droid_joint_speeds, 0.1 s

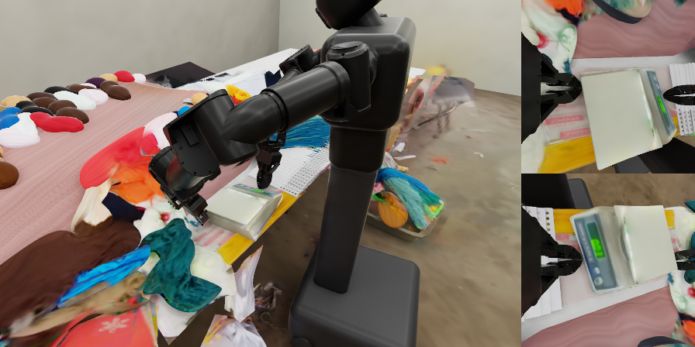R joints 115 -154 -83 -107 -85 57 -23, 287 34 28, 5 33 -94, 94 -33 -6, 0. L joints 97 116 57 -90 14 -5 -38, 385 291 27, 1 -37 -93, -95 28 -12, 0. Camera -113 920 736, 35 -75 -56, -91 -42 0

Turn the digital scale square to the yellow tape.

[0.21, 0.02, -0.14, -0.02, -0.49, -0.09, -0.58, 1.00, 0.02, 0.14, 0.03, 0.15, -0.03, -0.12, -0.05, 1.00]
